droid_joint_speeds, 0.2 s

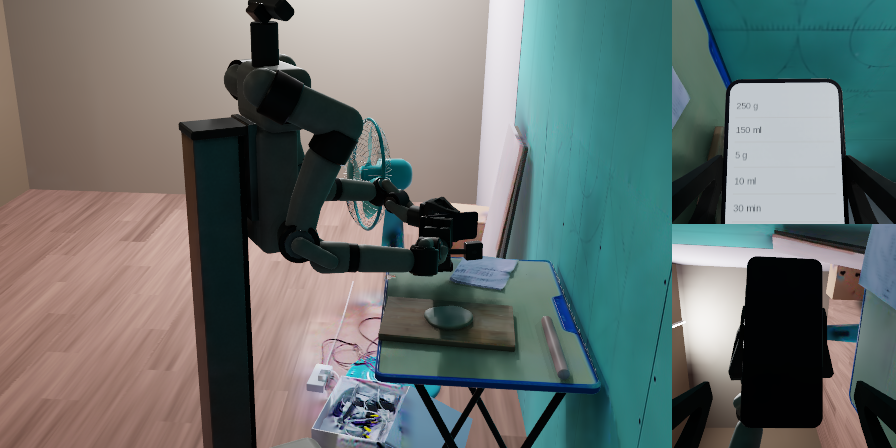R joints 30 2 15 -114 72 64 -18, 462 -79 141, 68 73 -4, 1 -7 -100, 90. L joints 2 -4 9 -78 49 69 -39, 539 -13 137, 42 -91 0, -1 0 100, 76. Torso joints 720. Base. Camera -560 -1593 835, 40 85 -34, 90 -43 0

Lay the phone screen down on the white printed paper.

[0.04, -0.08, -0.03, 0.02, 0.01, -0.05, 0.01, 0.00, 0.00, 0.00, 0.00, 0.00, 0.00, 0.00, 0.00, 0.28, 0.000, 0.000, 0.000, 0.00]
